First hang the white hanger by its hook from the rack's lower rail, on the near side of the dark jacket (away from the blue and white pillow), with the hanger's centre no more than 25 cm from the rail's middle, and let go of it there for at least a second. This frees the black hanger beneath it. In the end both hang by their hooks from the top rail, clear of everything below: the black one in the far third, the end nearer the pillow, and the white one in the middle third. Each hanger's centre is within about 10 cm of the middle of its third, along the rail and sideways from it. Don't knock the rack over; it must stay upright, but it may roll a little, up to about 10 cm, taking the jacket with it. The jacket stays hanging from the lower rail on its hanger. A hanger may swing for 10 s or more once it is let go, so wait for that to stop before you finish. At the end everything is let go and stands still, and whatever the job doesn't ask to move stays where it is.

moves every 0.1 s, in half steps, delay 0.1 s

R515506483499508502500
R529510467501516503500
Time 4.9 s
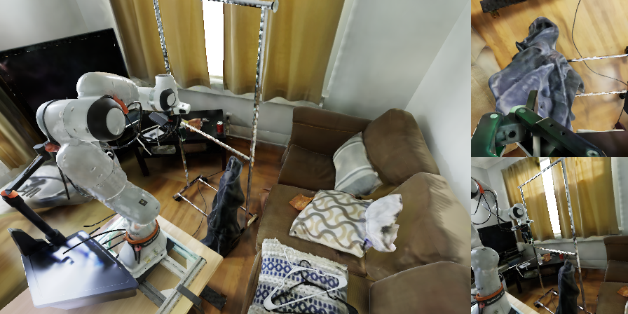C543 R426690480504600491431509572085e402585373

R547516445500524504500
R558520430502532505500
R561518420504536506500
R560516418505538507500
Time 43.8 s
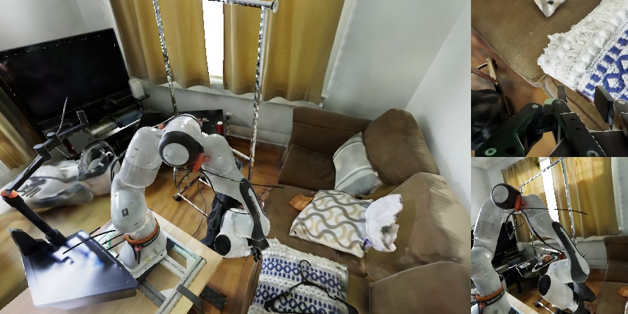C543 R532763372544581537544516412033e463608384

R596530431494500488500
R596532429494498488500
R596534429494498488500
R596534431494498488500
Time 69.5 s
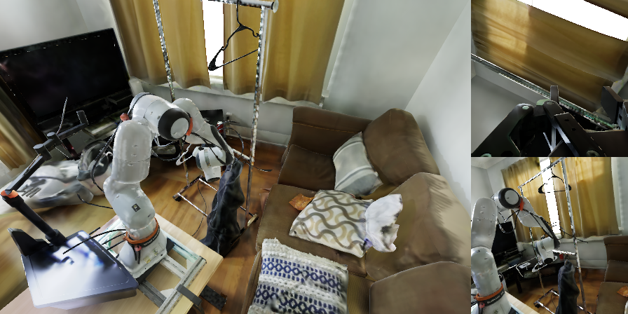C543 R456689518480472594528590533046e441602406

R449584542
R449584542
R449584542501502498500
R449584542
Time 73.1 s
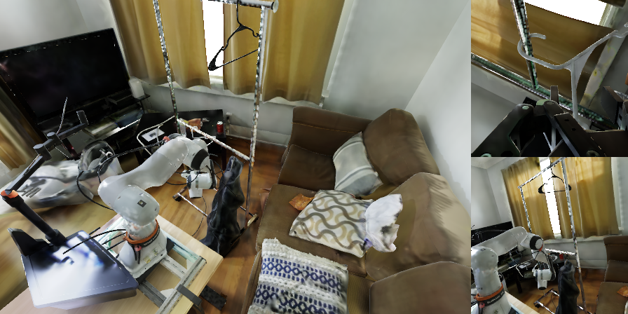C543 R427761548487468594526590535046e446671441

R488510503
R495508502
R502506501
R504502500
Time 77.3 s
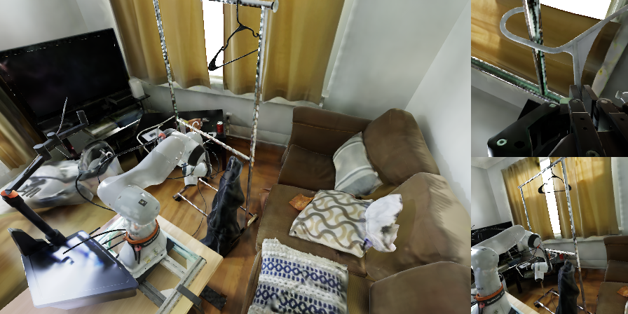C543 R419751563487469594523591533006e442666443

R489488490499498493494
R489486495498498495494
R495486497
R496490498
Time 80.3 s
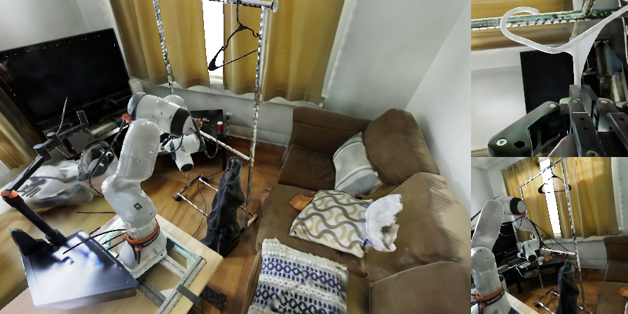C543 R400712533457503590490599492006e435606416

R495348446493494505494
R499332451496496503494
R506322456502498501494
R508320460505500498494
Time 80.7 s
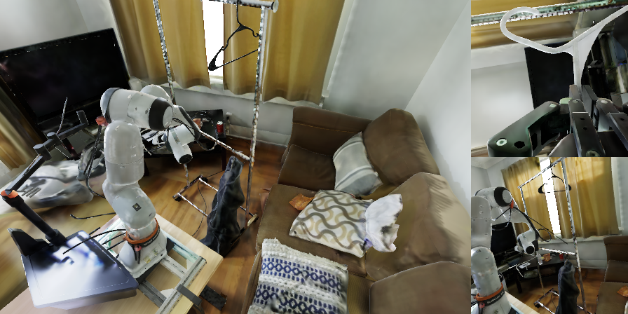C543 R400693528455504589488599489006e423594402

R513322464508502497494
R517324470512506494494
R520326476514508494494
R523326480516508494494
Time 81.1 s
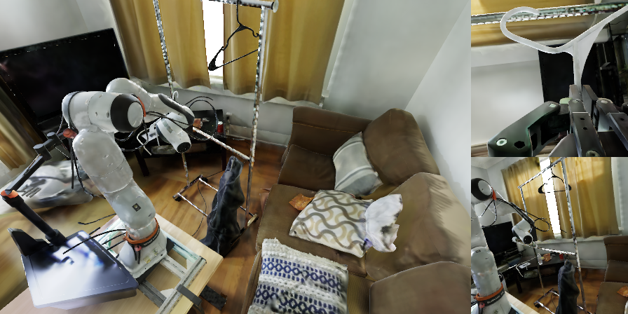C543 R402669526456501590490599495006e407586385

R526326484518510495494
R525326485517510497494
R523326489517510497494
R521324493520510496494
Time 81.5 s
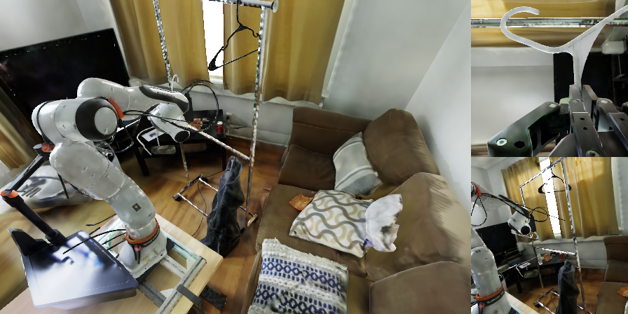C543 R408646524460495592495600503006e396586373

R520322496520512496494
R520324501518512495494
R519324502518514495494
R520322505519514493494
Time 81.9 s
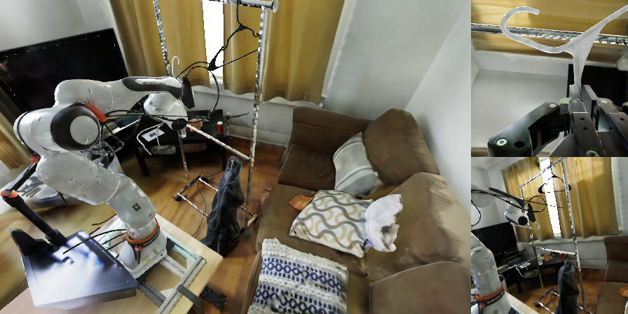C543 R413623524466489593501599512006e388587364

R522324506517516493494
R522326509517516493494
R526326510518518491494
R527328513518520491494
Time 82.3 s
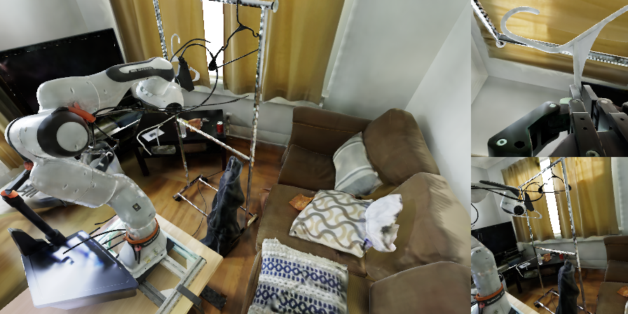C543 R417599524474483595510597520006e385588360

R531328515517522488494
R533330518517524488494
R536334522516524485494
R535342528516524485494
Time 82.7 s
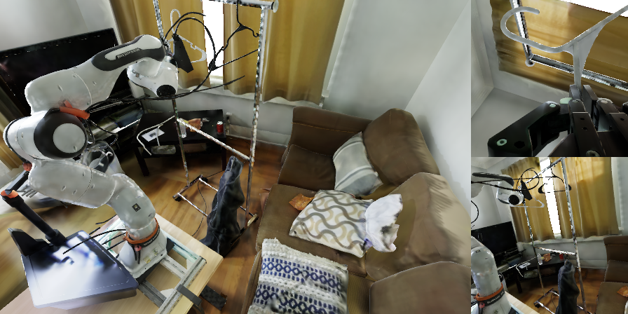C543 R423576525484477596519595526006e384588360

R542368542513522486494
R546392556511518490494
R557428574509514495494
R565450587507512499494
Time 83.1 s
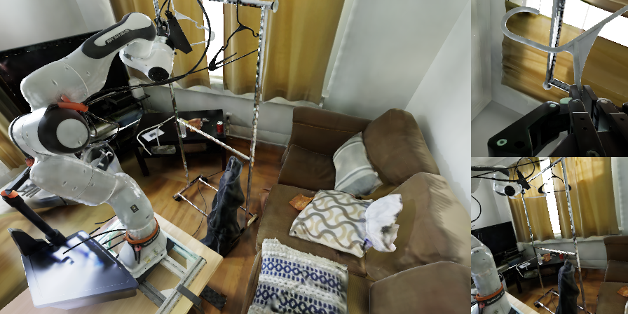C543 R428558527493473596531591528006e385588364

R570470594506510501494
R569480593505508503494
R551482573506506505494
R540496559506504505494
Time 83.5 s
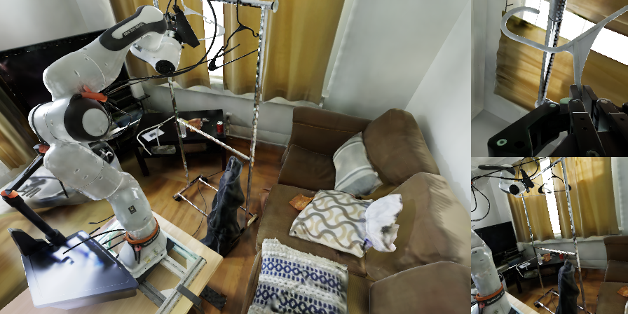C543 R437557537498473596534590526006e393586374

R529504545506502505494
R519506534505502504494
R510508525505500504494
R505510518505500504494
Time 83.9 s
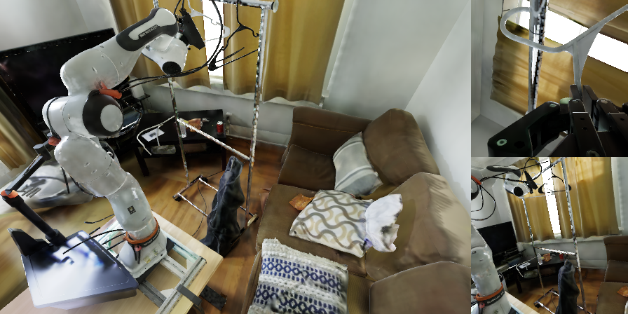C543 R442560543500473596535590525006e399586379

R503510512506500505494
R500508509507500503494
R499504506505498503494
R496504505505498503494
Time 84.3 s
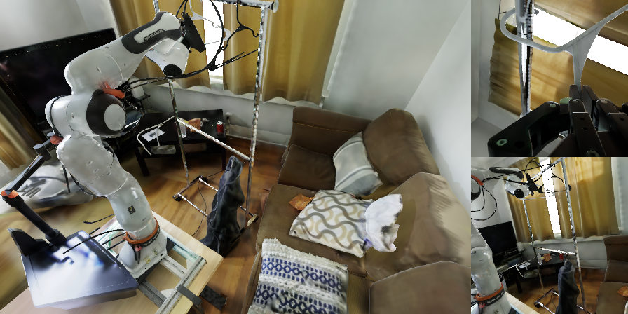C543 R443563544502473596534591525006e400586380

R496502505507496503494
R494506504507496503494
R495506502508496502494
R495500502508496502494
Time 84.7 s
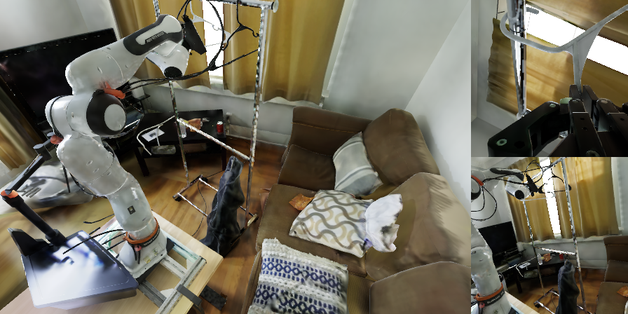C543 R443566545501473596534591525006e400586380

R496498500505498503494
R496498500505498503494
R496496500
R496496500
R496496500505498503494
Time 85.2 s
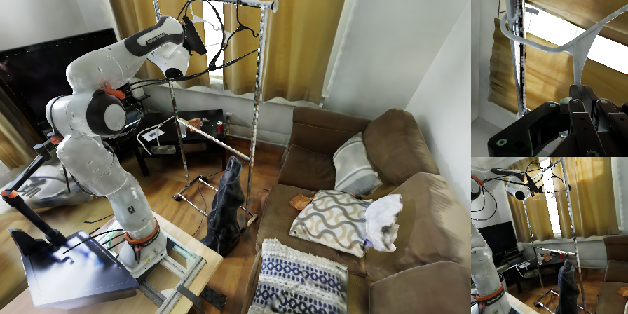C543 R443566545501473596534591526006e400586380

R496498500
R496498500
R496498498
R496498498
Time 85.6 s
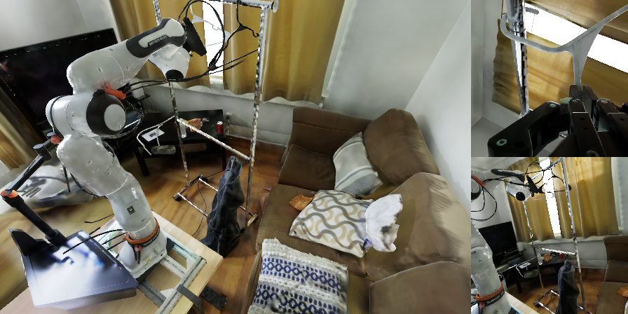C543 R443566545501471596533590528006e400586380

R496498498
R496498498
R496498498
hold
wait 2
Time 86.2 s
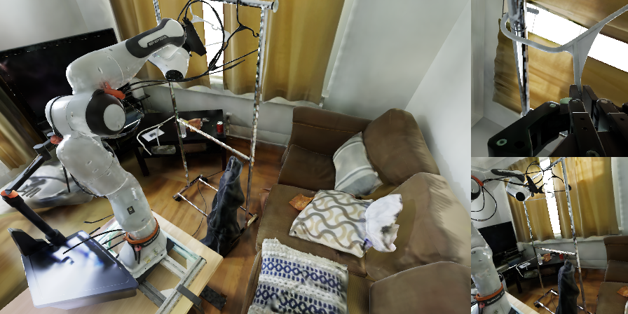C543 R442566545500470596533590528006e400586380

hold
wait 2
R503500499500500500526
R503500499500500500526
R503500499500500500525
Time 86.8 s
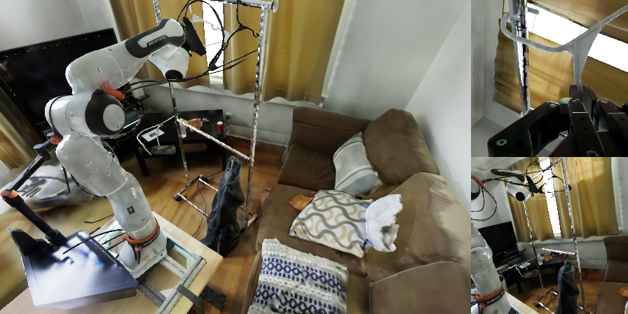C543 R442566545500470596533590528011e400586380

R502498501500500500516
R500498500500500500508
hold
hold
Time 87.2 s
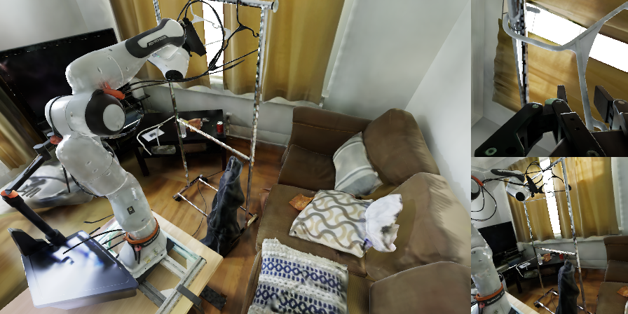C543 R442566545501470596533590528032e400586380

hold
hold
hold
hold
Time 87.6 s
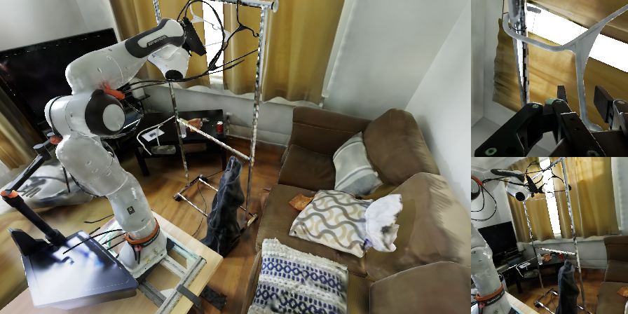C543 R442566545501470596533590528032e400586380

hold
R505498480
R509498462
R505500438
